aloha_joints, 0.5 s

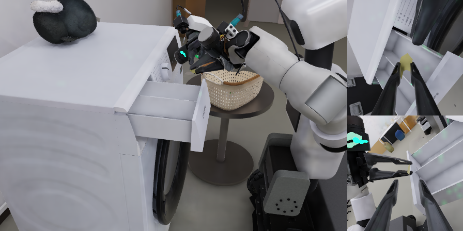R joints -97 -12 42 36 117 -1 61, 341 51 890, 9 99 -14, 76 -16 -63, 27. L joints -150 46 -113 -1 -95 -17 51, 332 97 887, 77 -32 -56, -64 -36 -68, 14. Camera 324 762 1190, 8 -83 -56, -100 -10 0
[-2.611, 0.804, -1.971, -0.021, -1.650, -0.295, 0.888, 0.34, -1.695, -0.214, 0.728, 0.625, 2.042, -0.023, 1.065, 0.67]

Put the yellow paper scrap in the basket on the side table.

[-2.611, 0.804, -1.971, -0.021, -1.650, -0.295, 0.888, 0.25, -1.714, -0.173, 0.739, 0.666, 2.029, -0.014, 1.048, 0.68]
